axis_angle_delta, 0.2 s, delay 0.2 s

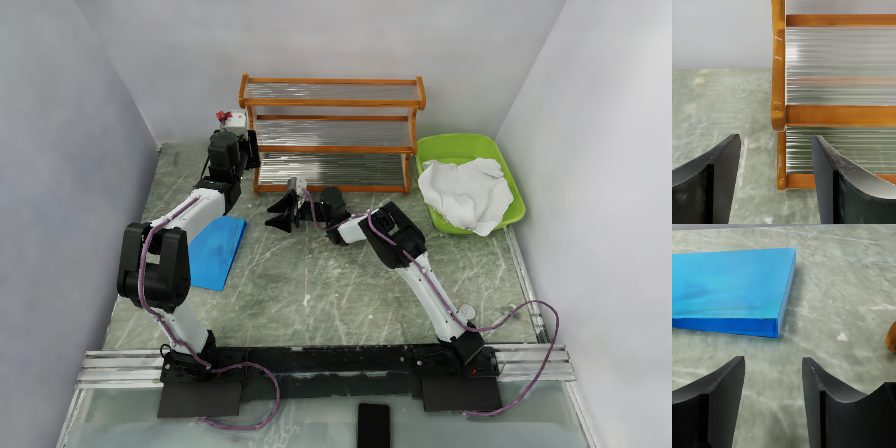R 408 173 57, 7 100 6, 100 -6 -1, 40. L 525 230 216, 97 -1 -23, -1 -100 0, 51. Camera -186 9 956, 53 -3 -85, -2 -100 2

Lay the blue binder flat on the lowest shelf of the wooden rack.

right position: 0.5 2.4 -0.9; rotation: -0.39 0.29 -0.87 0.8; gripper: 4.0
left position: 0.0 0.0 0.0; rotation: -0.38 -0.03 0.93 0.1; gripper: 5.0
